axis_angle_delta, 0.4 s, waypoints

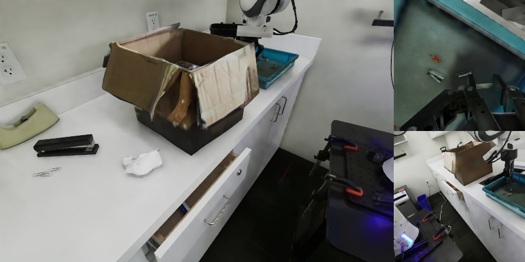R 616 -295 69, 2 1 -100, 95 30 2, 28. Camera 398 623 439, 35 -68 -64, -89 -45 -1

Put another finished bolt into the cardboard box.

position: -0.7 0.1 1.4; rotation: -0.42 0.87 0.26 1.2; gripper: 0.0
